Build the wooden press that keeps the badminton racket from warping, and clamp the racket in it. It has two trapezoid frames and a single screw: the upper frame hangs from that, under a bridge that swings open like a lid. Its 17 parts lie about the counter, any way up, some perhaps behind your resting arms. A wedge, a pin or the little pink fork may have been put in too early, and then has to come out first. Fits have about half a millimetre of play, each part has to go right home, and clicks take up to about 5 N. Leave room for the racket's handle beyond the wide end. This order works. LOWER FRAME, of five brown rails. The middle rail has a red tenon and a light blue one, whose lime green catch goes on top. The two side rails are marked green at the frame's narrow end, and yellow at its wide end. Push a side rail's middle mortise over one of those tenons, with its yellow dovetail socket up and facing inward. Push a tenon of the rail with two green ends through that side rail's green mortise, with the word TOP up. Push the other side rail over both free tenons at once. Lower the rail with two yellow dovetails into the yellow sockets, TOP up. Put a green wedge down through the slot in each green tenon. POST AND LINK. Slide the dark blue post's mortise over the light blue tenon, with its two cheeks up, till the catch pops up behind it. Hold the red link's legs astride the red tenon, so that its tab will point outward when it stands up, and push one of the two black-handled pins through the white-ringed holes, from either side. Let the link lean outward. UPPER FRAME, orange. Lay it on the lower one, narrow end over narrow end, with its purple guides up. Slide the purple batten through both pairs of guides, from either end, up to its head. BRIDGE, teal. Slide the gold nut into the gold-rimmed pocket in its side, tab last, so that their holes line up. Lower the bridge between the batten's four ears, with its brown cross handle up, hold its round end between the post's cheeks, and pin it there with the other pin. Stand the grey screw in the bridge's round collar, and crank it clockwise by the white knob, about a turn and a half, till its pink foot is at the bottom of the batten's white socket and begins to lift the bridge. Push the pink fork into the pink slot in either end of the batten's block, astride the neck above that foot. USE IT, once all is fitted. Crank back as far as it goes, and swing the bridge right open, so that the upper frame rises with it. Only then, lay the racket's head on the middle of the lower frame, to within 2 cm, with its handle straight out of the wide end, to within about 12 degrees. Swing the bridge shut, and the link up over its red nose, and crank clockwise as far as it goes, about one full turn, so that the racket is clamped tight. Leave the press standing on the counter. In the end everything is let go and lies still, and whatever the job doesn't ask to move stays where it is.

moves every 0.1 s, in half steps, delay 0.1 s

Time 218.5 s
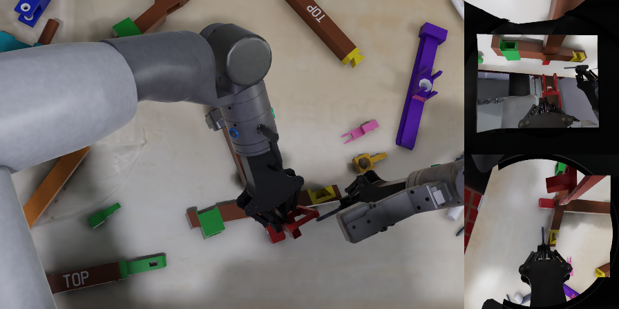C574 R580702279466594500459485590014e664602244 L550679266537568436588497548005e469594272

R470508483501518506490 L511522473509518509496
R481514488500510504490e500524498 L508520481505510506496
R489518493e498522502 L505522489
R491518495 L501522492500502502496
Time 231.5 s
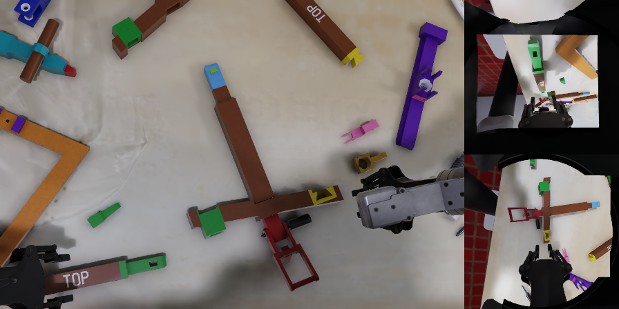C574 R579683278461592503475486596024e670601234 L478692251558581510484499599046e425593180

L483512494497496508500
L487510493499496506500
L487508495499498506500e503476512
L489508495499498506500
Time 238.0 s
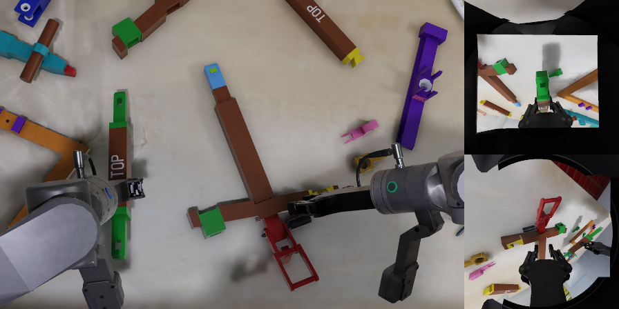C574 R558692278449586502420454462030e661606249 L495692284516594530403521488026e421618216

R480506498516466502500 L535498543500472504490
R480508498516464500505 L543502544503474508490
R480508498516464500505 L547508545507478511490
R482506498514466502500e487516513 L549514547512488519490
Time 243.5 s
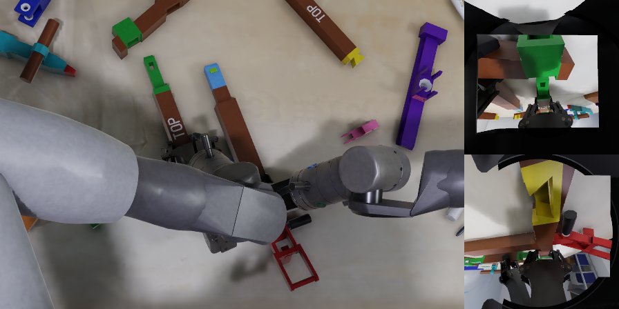C574 R539709277451587489520500402026e638610267 L517708304481586547407500463026e466603272

L509506487
L504504485
L504504483e515490504
L504504483e517488506
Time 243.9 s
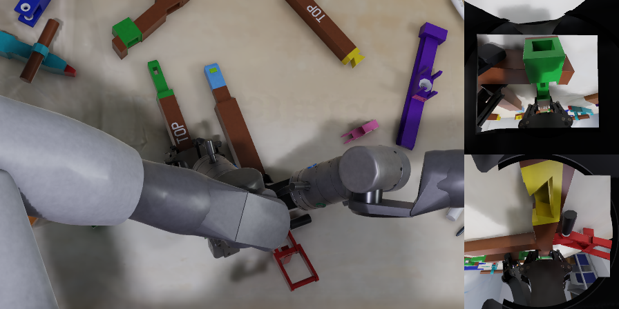C574 R539709277451587489520500402026e638610267 L518708302482587547407500463026e467603273

L508504477
L509504471
L511504467
L513504468
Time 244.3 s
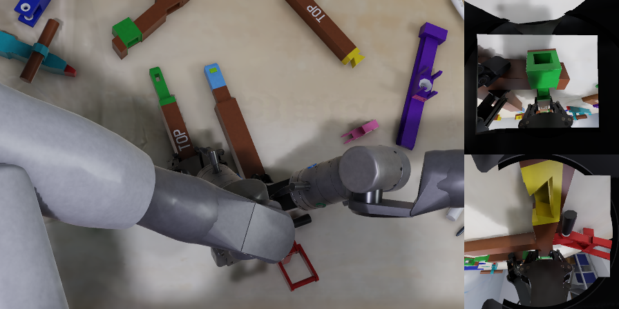C574 R539709277451587489520500402026e638610267 L519708299481586547407500463026e470602274

L513504470
L513502470e525492505
L510502479e521490506
L508502483
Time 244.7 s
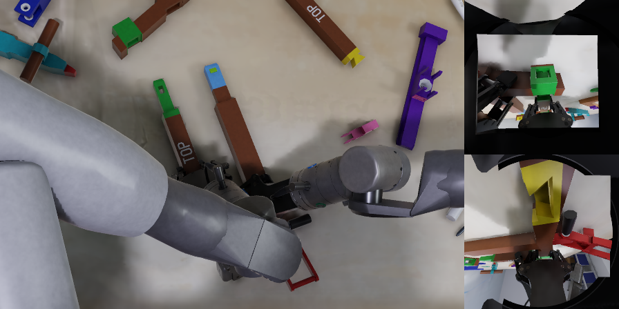C574 R539709277451587489520500402026e638610267 L521709294481587546407499463026e473602274

L506502483
L508502481
L508502481
L508502481
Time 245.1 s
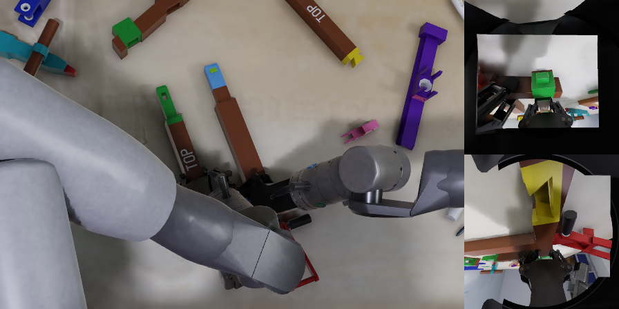C574 R539709277451587489520500402026e638610267 L522709291481587546407499463026e476601275

L508502481
L506502485e518492502
L503502490e514492502
L503502494
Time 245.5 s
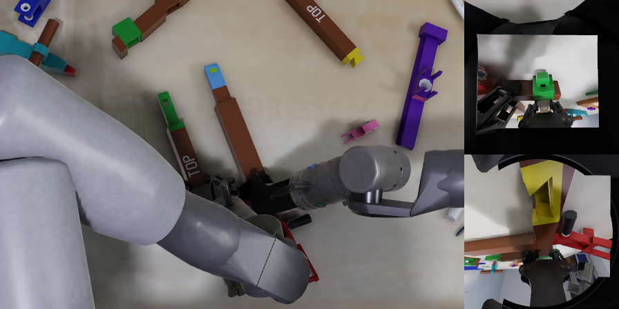C574 R539709277451587489520500402026e638610267 L523709289481587546407500463026e478601275

L502502496
hold
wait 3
L502502498500502500515
L500502498500502500515
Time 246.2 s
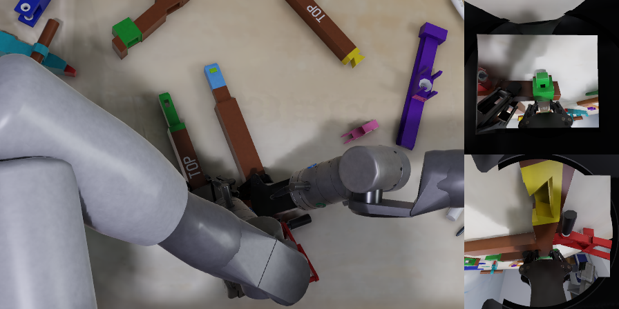C574 R539709277451587489520500402026e638610267 L523709288481587546407499464028e479600276

L498500500500500500511
hold
hold
hold
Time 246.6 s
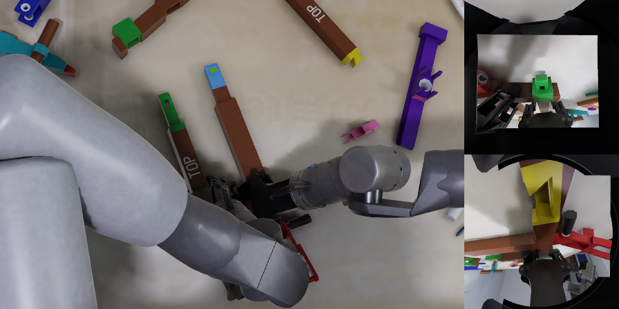C574 R539709277451587489520500402026e638610267 L523709288482587546407499464040e478600275

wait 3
L504472496
L507446487
L504436504500508500500
L496442521500516500500
L485466548502522500500e457444474
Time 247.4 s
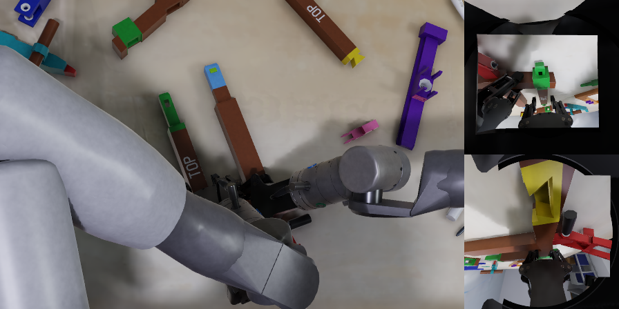C574 R539709277451587489520500402026e638610267 L524700287483587546405499467040e476593274

L481488564502528498500e449460473
L476498553502520502500
L474498553502518502500
L476500561500526500500
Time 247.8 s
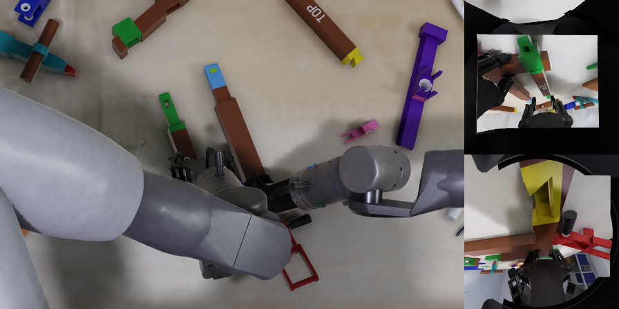C574 R539709277451587489520500402026e638610267 L521697298492587549401499485040e466587269

L474498555500518500500e435516475
L474498555500520502500e431528473
L476504559498526500500
L477500553500518498500
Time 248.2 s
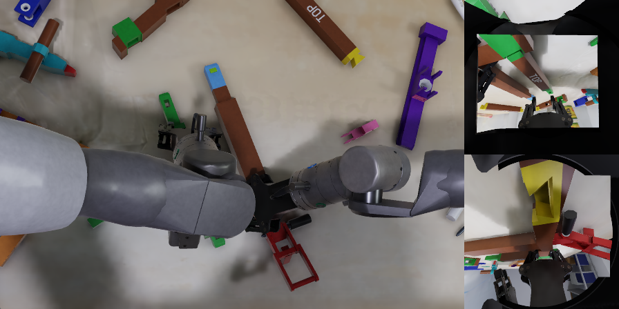C574 R539709277451587489520500402026e638610267 L517697309501587549400499504040e456588264

L474498555502518500500e457522476
L477500563500526500500e453532475
L477504551500516500500
L477500553500518500505
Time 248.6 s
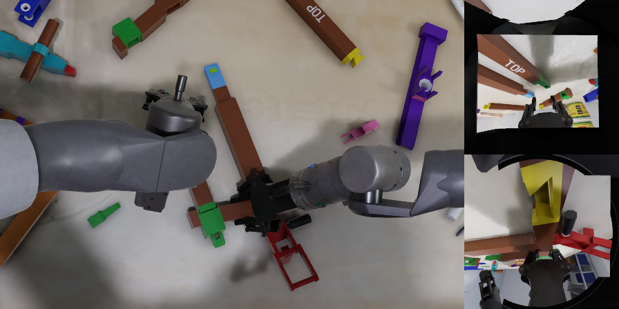C574 R539709277451587489520500402026e638610267 L513696320509587549402499520040e448591260

L478502559500528500505e476526486
L472500555502518502500e474534487
L475504551498518498500
L480502560498528498500
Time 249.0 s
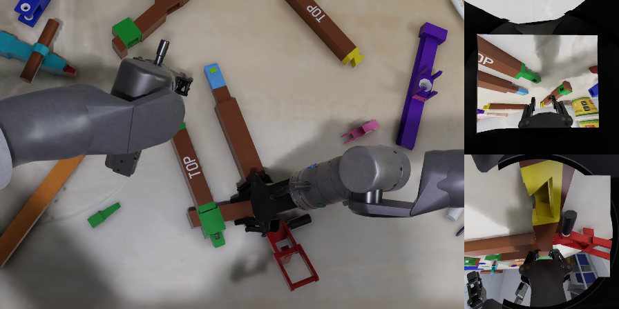C574 R539709277451587489520500402026e638610267 L510696330517587547407499536044e444595258

L474500557502518502500
L475502551500518502500e501524506
L481504548498522500500e503528508
L476502553500516500500
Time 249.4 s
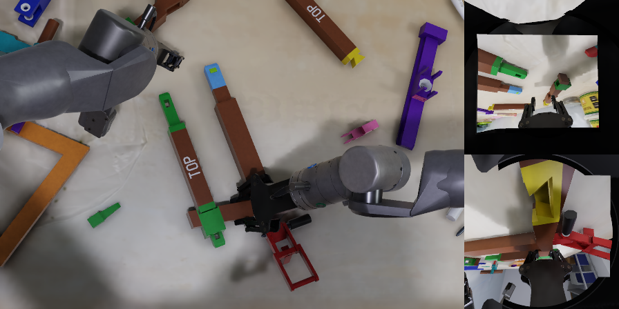C574 R539709277451587489520500402026e638610267 L506696341525587543415499552044e445597259

L487502530500510500500
L490504523500508500500
L490506523498512500500
L489504525500510502500
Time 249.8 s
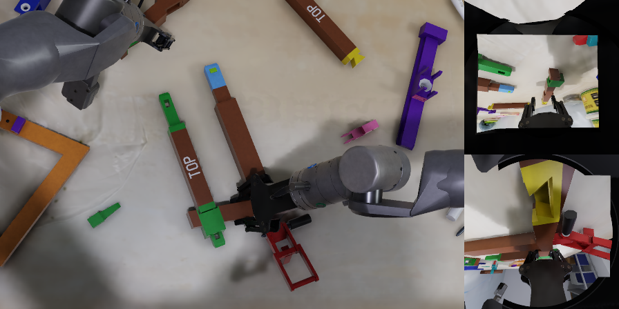C574 R539709277451587489520500402026e638610267 L504696348530587540420500560044e447599261

L488504521500508502500e505516506
L492504515500508500500e502518504
L494502515
L494502515500504500500
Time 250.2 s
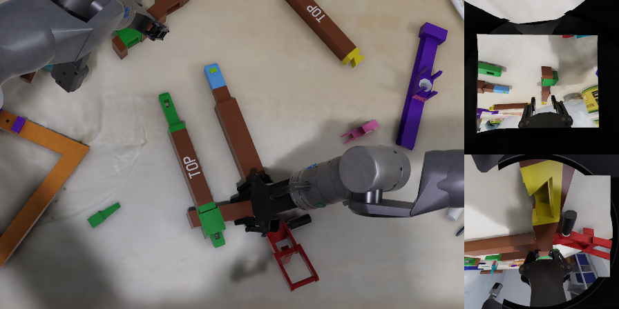C574 R539709277451587489520500402026e638610267 L502696351532587538423500564044e449601263

L498502514500508500500
L495504513500506502500
L495504507
hold
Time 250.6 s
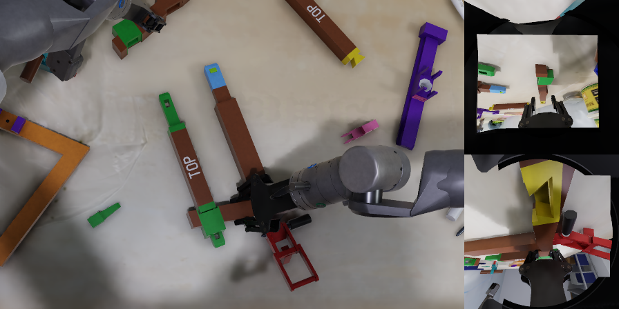C574 R539709277451587489520500402026e638610267 L502696354533587538426499567044e450601264

L498504498
hold
hold
hold
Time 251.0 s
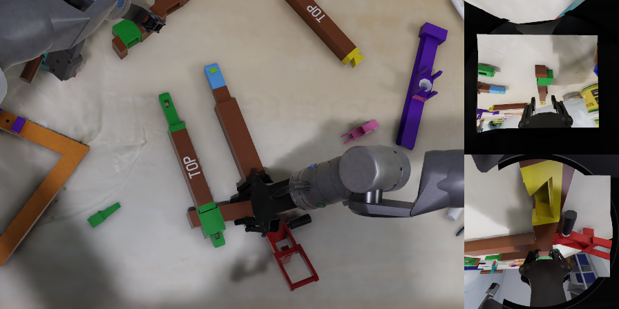C574 R539709277451587489520500402026e638610267 L501696354533587537426499567044e451601264

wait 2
L504520504
L507534507
L506540503
L502522502
L502518502
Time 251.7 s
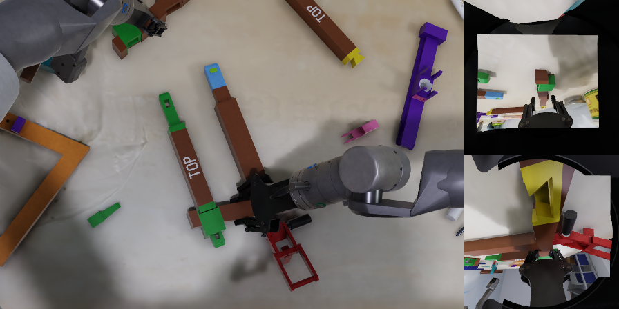C574 R539709277451587489520500402026e638610267 L502702355533587537426499567044e453604266

L503518506
L504520504
L502516502
L502514502
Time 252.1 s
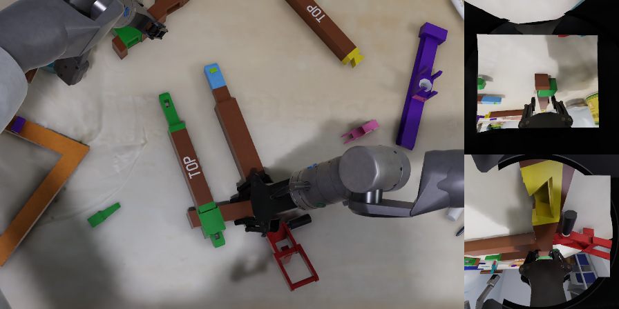C574 R539709277451587489520500402026e638610267 L503705356533587537426499567044e455606267

L502514502
L502516502
L502510502
L502504502500502500470
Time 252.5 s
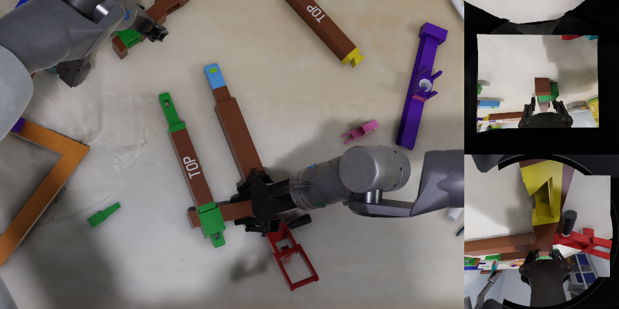C574 R539709277451587489520500402026e638610267 L503708356533587537426499567044e456608267

L500500502500502498470e498510498
L500500500500500500480e496510496
L500500500498498500489
L500500500500498500489
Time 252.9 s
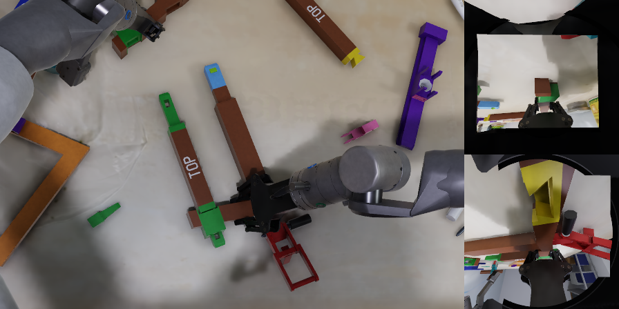C574 R539709277451587489520500402026e638610267 L503708356533587537427499568026e456610267

L500500500500500500489
hold
hold
hold
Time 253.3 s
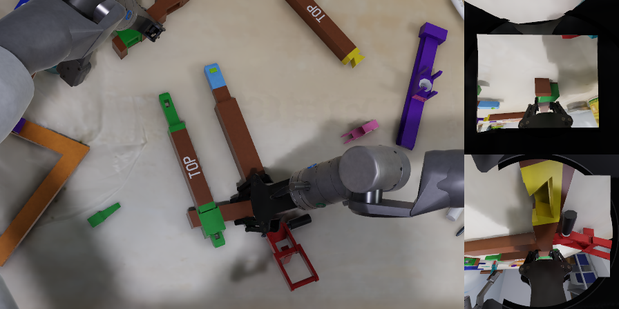C574 R539709277451587489520500402026e638610267 L504708356533587537426499568026e455609267

hold
L505464491500504500490
L510428485500506500490
L529436469502516498490
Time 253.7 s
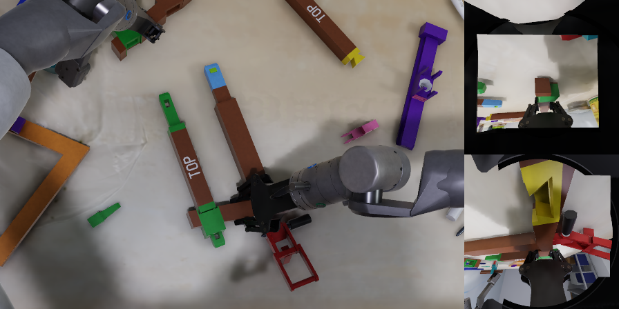C574 R539709277451587489520500402026e638610267 L504705355533587536427500569026e454608267

L543470453502524498490
L544496443500524500490
L541502447500522500490
L535504454500520500490
